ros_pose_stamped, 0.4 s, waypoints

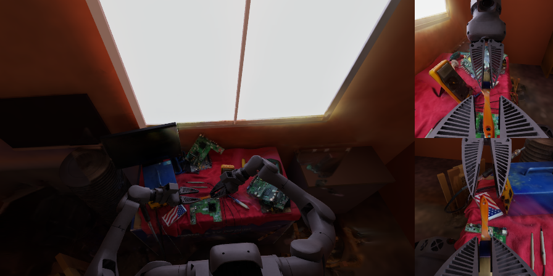R 429 32 202, -13 69 -71, 98 19 0, 19. L 415 121 238, 15 -85 -50, -99 -17 0, 38. Camera -58 60 1324, 63 -1 -78, -6 -100 -3
right_pose: {position: {x: 0.4293, y: 0.0320, z: 0.2024}, orientation: {x: -0.588, y: -0.713, z: -0.244, w: 0.294}}
right_gripper: {position: 0.0185}
left_pose: {position: {x: 0.4153, y: 0.1207, z: 0.2382}, orientation: {x: 0.663, y: -0.557, z: 0.383, w: 0.322}}
left_gripper: {position: 0.0383}

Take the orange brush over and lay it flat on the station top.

right_pose: {position: {x: 0.4282, y: 0.0327, z: 0.2023}, orientation: {x: -0.588, y: -0.713, z: -0.244, w: 0.295}}
right_gripper: {position: 0.0000}
left_pose: {position: {x: 0.4179, y: 0.0849, z: 0.2037}, orientation: {x: 0.661, y: -0.558, z: 0.383, w: 0.325}}
left_gripper: {position: 0.0400}
